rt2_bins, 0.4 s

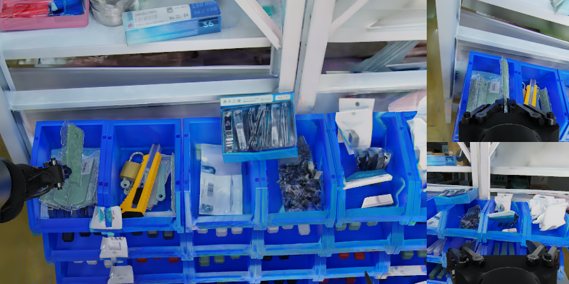R 531 -224 84, 95 12 -27, 13 -99 3, 89. L 694 256 122, 60 -27 -75, -1 -94 33, 7. Camera 138 56 968, 58 -2 -81, -4 -100 0

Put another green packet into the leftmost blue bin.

0 128 128 128 128 128 128 0 127 135 102 128 128 128 255
